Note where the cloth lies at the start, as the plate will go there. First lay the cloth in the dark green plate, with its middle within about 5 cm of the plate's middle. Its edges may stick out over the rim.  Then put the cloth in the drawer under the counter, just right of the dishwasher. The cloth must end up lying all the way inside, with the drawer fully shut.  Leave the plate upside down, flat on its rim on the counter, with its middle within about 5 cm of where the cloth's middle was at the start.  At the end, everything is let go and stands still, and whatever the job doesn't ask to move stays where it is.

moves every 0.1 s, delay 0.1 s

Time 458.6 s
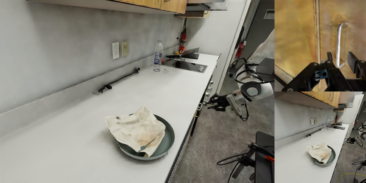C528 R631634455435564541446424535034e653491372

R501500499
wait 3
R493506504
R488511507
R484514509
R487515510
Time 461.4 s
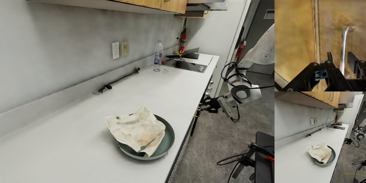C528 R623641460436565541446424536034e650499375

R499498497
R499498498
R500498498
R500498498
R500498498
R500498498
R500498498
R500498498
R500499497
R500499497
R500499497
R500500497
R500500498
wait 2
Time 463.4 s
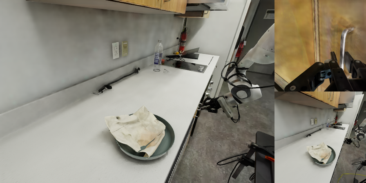C528 R622640459436565541446424535011e650498375

R501501500500501500488
R502502500500501500491
R502502500500501500491
R502502500500501500491
R502502500
R502502500
R502502500
R502502500
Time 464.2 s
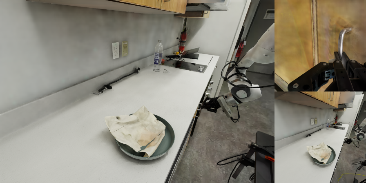C528 R622640459436564541446424535009e650498375

R502502500
R502502500
R502502500
R502502500
R502502500
R502502500
R502502500
R502502500
R514502491
R527502483
R536502477
R545502471
R550501467
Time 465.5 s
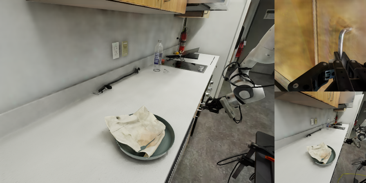C528 R627640456436564542446423535009e651496374

R549501468
R549501468
R548501469499498499491
R544501471
R533501478
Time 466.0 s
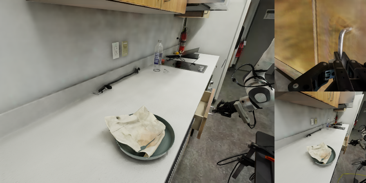C528 R644640445436564543447423535009e658493373

R529501481
R524501484
R521500486
R520500487
R518500488
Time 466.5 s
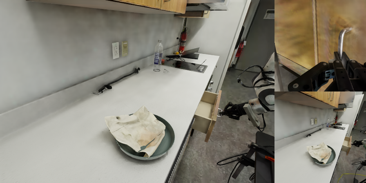C528 R651640441436564543447423535009e661492372

R517500489
R515500490
R515500490
R514500490
R514500491
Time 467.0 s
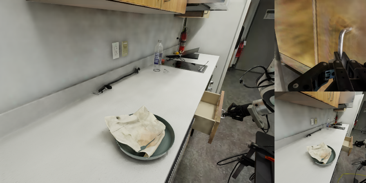C528 R654640438436564543447423535009e663491372

R511500492
R511500492
R511500492
R511500492
R511500492
R511500492
R511500492
R511500492
R506500495500497500514
R501500498500497500511
R503499498500498500531
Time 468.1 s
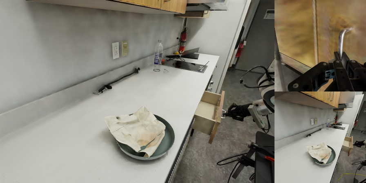C528 R655640438437564543446423536019e663491372

R502497499500497500522
R510482493499497499521
R520467486499497497514
R514450486494497491506
R503436489490498486500
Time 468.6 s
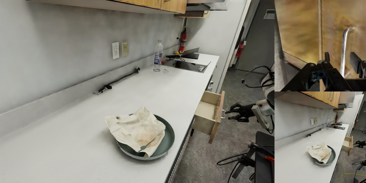C528 R662635434440569541442427537042e661484366

R489428493486498481500
R477424495485498479500
R469427494485498478500
R468432492486499479500
R464440489488499480500
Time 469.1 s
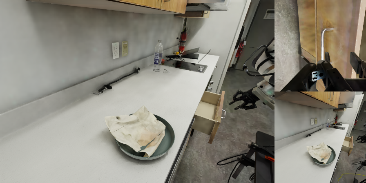C528 R654612432460588524424453546042e653467349

R462446488490498481500
R460455488492498483500
R459462489494498486500
R460467491495498488500
R461471492496497489500
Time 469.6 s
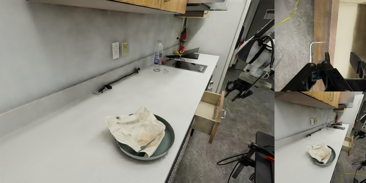C528 R639600426476596512416473546042e648458335

R461472493497497489500
R459473493497497490500
R468478495498498493500
R468478495497497494500
R467478495497496493500
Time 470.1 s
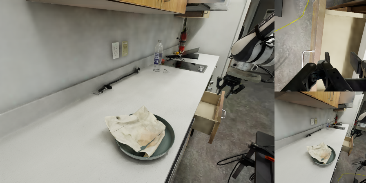C528 R625594422486599508411484543042e648455328

R462476495497495492500
R470478500498496493500
R467479501498494494500
R465480501498493493500
R462480501498492493500
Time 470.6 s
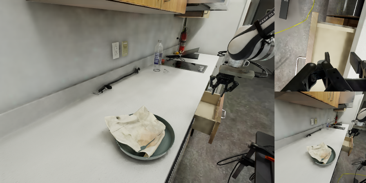C528 R613590417492600503407492536042e647455325

R456481501499489493500
R453482500500487493500
R458485502500488493500
R457489503500486494500
R456492504501483494500
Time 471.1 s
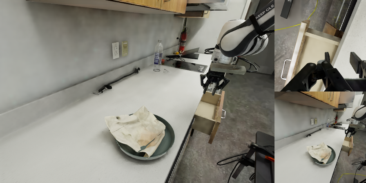C528 R597586412496600500402496521042e644455324

R463494506501484495500
R460496505501481495500
R458497505501478496500
R463496507502481496500
R459497506502480496500
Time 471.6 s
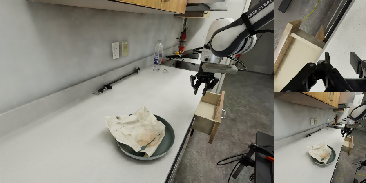C528 R583586408497600499400497499042e639456324

R456497504501478497500
R461497505501480497500
R458497504501480497500
R454497504501478497500
R459497505501481497500
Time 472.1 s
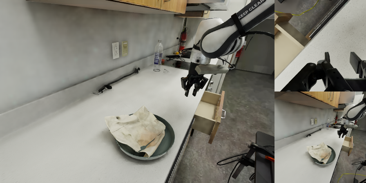C528 R570586405498600500403498475042e633458326

R455497504501480497500
R453498503501478497500
R458498504501481497500
R455498503501480498500
R452498502501478498500
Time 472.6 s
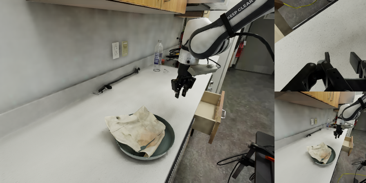C528 R555586402498600499413498451042e627462327

R457498504502481498500
R454498503502480497500
R452499502502478497500
R457499503502481497500
R455499503502480497500
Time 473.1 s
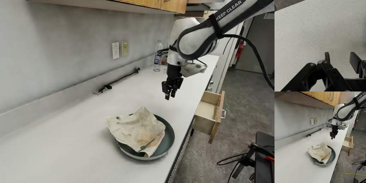C528 R540587398498600499427498432042e621465329

R457499504502480497500
R458498504502481497500
R468498507502486497500
R472498507502488497500
R475498508502489498500
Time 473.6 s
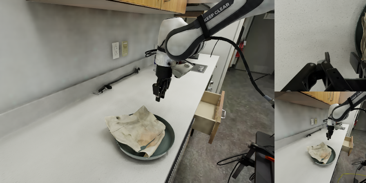C528 R530587396498600499440498420042e616469330

R475498507502490498500
R477497506502491498500
R479497506502492497500
R481497506502492497500
R482497507502492498500
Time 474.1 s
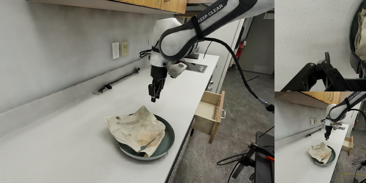C528 R525587395498600498447498415042e613472331

R482498507502493498500
R483498507502493498500
R486497507502495498500
R489497507502496498500
R491497508502497497500
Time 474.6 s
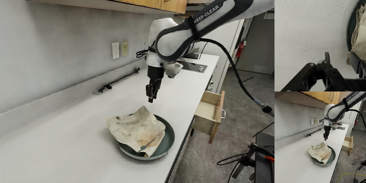C528 R522588395498600498452497412042e612473332

R492496508503498497500
R492496508503498498500
R492497507503498498500
R493497506
R494498505
